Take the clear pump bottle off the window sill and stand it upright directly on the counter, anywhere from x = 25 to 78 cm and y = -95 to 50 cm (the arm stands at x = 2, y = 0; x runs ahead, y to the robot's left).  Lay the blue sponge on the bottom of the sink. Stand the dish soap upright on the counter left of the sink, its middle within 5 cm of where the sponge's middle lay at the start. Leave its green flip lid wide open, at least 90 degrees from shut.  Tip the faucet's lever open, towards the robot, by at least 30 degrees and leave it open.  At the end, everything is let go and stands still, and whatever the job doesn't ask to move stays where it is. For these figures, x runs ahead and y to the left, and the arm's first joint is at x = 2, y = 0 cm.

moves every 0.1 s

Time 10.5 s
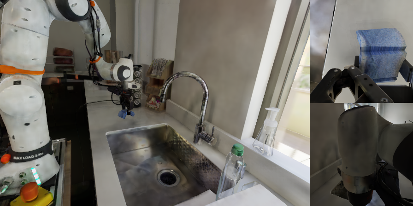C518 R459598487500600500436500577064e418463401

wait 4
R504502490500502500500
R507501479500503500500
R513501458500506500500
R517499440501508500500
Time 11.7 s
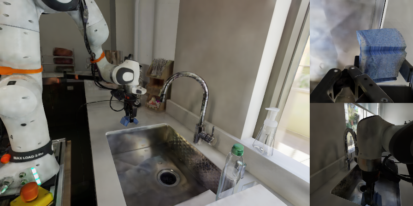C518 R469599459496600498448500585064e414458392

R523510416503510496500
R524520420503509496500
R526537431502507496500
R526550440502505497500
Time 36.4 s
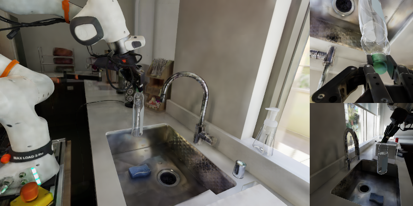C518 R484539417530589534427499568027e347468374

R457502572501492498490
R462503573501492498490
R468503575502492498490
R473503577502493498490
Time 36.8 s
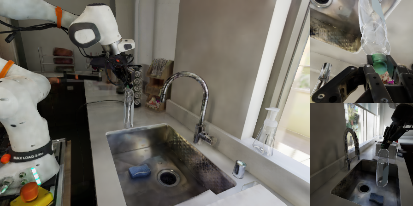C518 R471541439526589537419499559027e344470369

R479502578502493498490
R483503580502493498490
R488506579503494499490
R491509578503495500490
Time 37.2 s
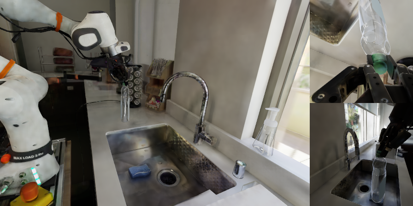C518 R462543461524589538414501551027e349467370

R495513575503496500490
R497515572503497500490
R500517569503498500490
R502517565503498500490
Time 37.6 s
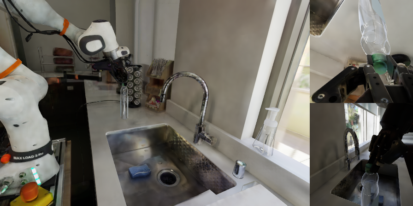C518 R457548480522589540411501546027e359461376

R506515556503499500490
R508513548
R511507533
R511502521
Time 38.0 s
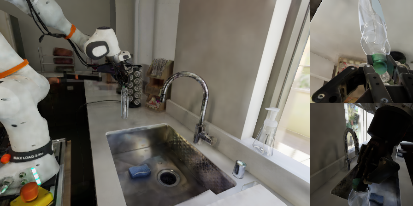C518 R456553492519589541410499544027e369457382

R512498512502502499490
R511496507502502498490
R510495505502502497490
R509495504502502497490
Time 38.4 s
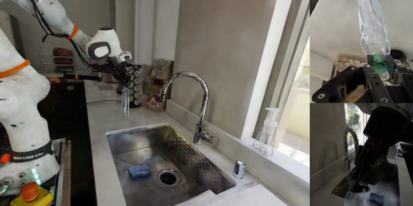C518 R457552494519589542410499544027e372457383

R507497503501502498490
R505498502
R503499501
hold
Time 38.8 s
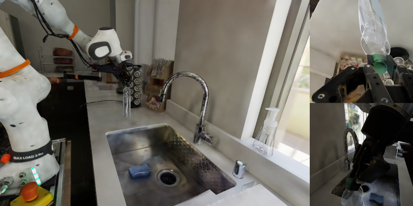C518 R459552494521588542411500546027e372457384

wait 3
R500508500
R500515500
R501521499
R501525497
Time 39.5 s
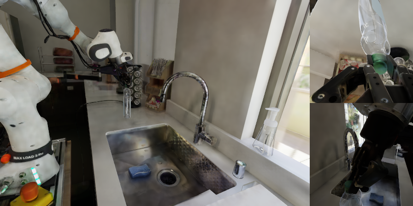C518 R459554495521588542411499545027e374457385

R501524496
R500522496
R500515496
R500510496
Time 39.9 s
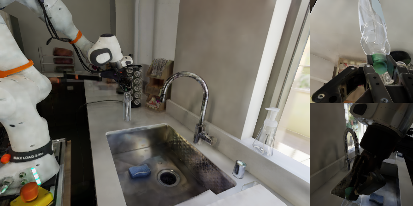C518 R459559496520588542411499545027e378456387

R500505496
R500504495
R499503495
R499503495
R499503495
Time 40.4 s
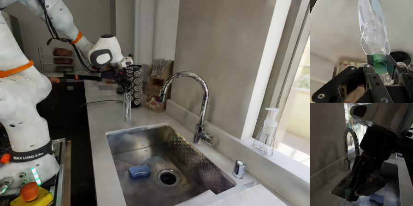C518 R459560495521588543411499545027e379456387

R499502496
R499502496
R499502496
R499502496
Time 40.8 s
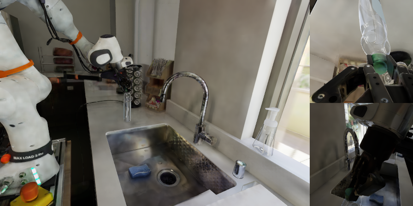C518 R459560495521588543411499545027e379456387

R499502496
R498502496
R498502497
R498502498
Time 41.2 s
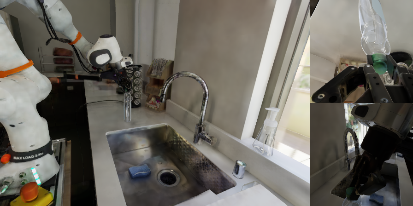C518 R460560495522588542411500546027e378456387

R498502499
R498502500
R499502500
R499502500
R499502500
R499502500
R499502500
R499502500
R499502500
R499502500500500501527
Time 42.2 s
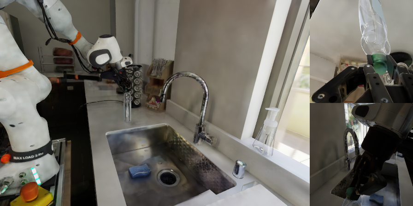C518 R459560494522588542411500546027e378456386

R499502500500500501528
R499502500500500501527
R499500501500500501521
R500497503501500500512
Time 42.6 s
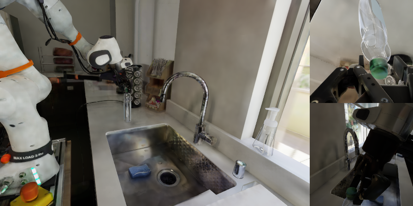C518 R459562493521589541411500546053e378456386

R500496504
R500496504
R501496503
R501496503
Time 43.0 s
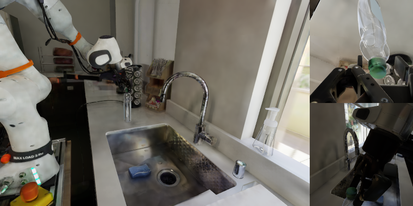C518 R459561494521588542411500546055e378456386

R502496502
R501497501
hold
hold
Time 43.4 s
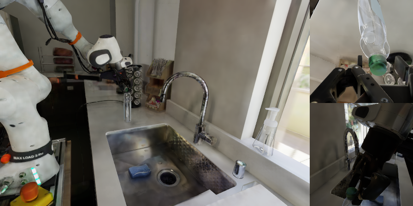C518 R459561494521588542411500546055e378456386

R500489500
R500478500499499500500
R500476501494497502500
R499478501488495503500
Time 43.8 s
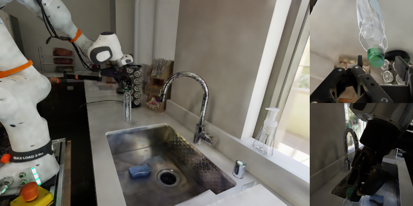C518 R459556495519589541410499544055e377456386

R500486501481493504500
R504493501477492505500
R505498503475492506495
R505500507475491508495
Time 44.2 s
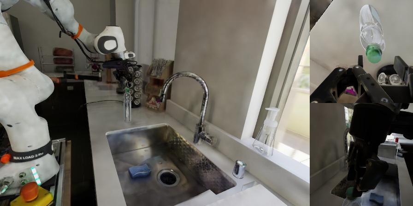C518 R458553494514597521407505537052e382456389

R505500511476491509495
R506499513477491510500
R506497516478491512500
R505496519480492513500
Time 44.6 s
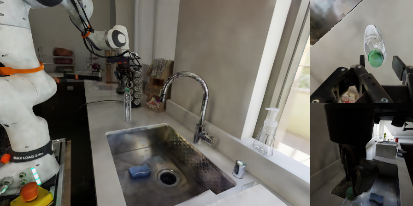C518 R459553494510599494404511525049e406457392

R505498521480492515500
R504502520479492514500
R502504518478492513500
R501503517477493511500
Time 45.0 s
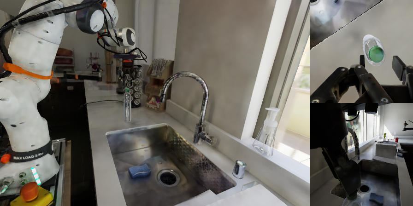C518 R460552497500596472401504515049e430468401

R502501516481494509495
R503500515484495507495
R504500512491496505500
R506500508495497504500
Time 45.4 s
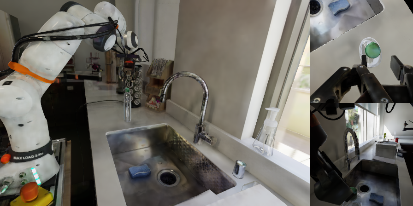C518 R458553500496591458401501512043e436479414

R507499505498498503500
R507498502499498502500
R507498501
R505499501499497501500
